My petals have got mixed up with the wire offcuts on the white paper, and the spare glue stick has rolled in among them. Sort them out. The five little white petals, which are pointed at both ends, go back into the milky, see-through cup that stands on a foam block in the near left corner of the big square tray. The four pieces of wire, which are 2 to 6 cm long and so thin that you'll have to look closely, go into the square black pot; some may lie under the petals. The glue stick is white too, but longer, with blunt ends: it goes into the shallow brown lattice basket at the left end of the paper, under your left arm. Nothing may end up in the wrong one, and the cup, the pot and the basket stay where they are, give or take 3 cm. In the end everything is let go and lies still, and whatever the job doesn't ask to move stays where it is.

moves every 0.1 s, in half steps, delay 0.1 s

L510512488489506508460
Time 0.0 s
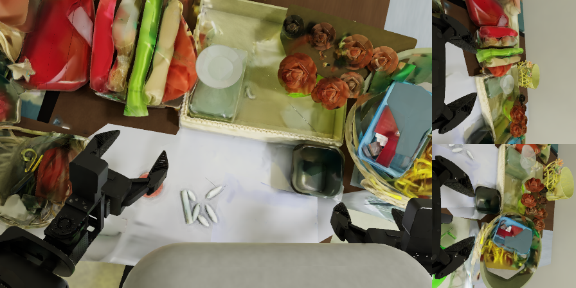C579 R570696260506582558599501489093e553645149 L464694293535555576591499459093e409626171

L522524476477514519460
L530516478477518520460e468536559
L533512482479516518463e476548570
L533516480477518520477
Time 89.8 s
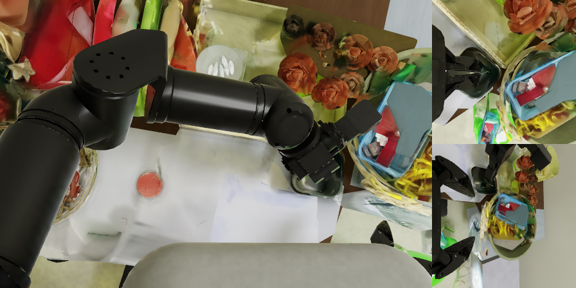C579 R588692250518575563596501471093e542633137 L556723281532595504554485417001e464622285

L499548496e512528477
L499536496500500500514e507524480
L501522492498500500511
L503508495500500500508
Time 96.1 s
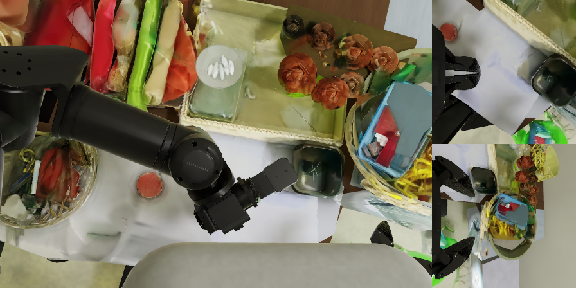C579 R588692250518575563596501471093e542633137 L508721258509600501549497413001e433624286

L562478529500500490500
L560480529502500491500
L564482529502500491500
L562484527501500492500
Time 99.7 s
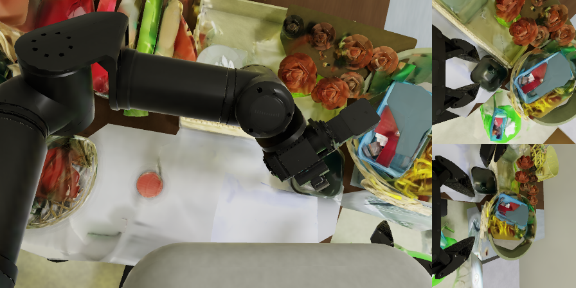C579 R588692250518575563596501471093e542633137 L547704279531595504547489413050e451619290

hold
hold
hold
hold
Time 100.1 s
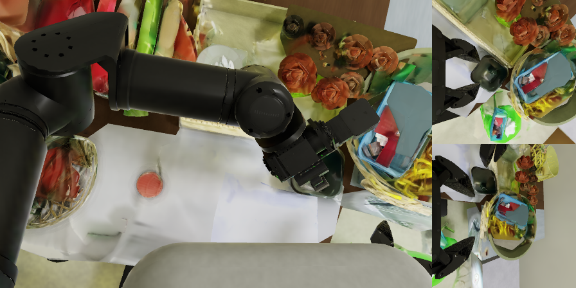C579 R588692250518575563596501471093e542633137 L547704278531595504547488413050e451619290

hold
hold
hold
hold
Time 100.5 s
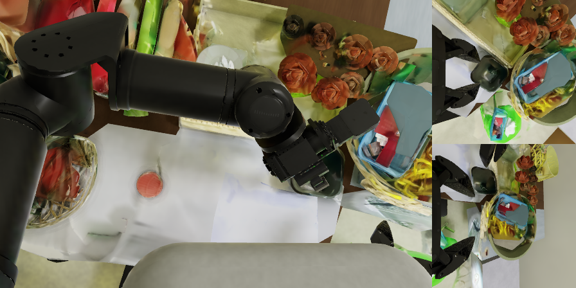C579 R588692250518575563596501471093e542633137 L547704278531595504547488413050e451619290

hold
hold
hold
hold
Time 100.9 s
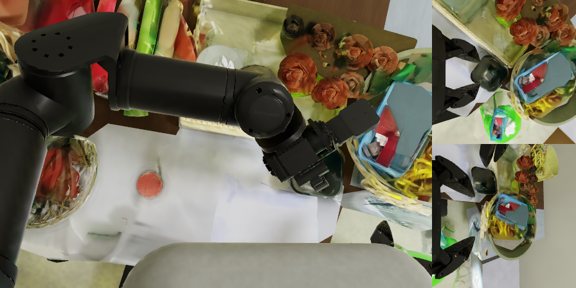C579 R588692250518575563596501471093e542633137 L547704278531595504547488413050e451619290

done
